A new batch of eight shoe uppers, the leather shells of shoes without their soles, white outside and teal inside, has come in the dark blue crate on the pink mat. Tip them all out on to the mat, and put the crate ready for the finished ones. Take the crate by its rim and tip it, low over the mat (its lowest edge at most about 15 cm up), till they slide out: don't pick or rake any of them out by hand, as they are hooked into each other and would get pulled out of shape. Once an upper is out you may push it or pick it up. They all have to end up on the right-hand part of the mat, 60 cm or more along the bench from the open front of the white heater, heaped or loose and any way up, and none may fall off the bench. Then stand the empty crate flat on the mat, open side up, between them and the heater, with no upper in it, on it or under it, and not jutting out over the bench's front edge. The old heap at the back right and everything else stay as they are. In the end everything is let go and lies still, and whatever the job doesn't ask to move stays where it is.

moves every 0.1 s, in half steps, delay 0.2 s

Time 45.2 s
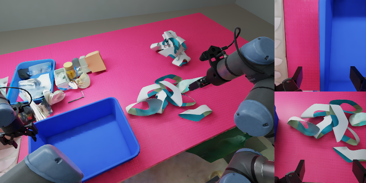C548 R561631381478588543589500545078 L361693340509597479591501542078

hold
hold
hold
hold
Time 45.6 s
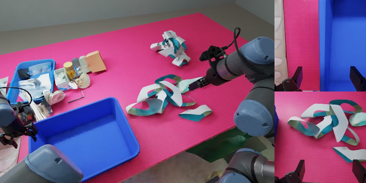C548 R561631381478588543589500545078 L361693340509597479591501542078

hold
hold
hold
hold
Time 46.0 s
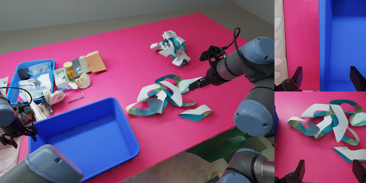C548 R561631381478588542589500545078 L361693340509597479591501542078

hold
hold
hold
hold
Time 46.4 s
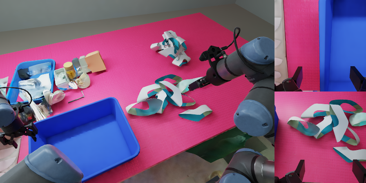C548 R561631381478588542589500545078 L361693340509597479591501542078

done
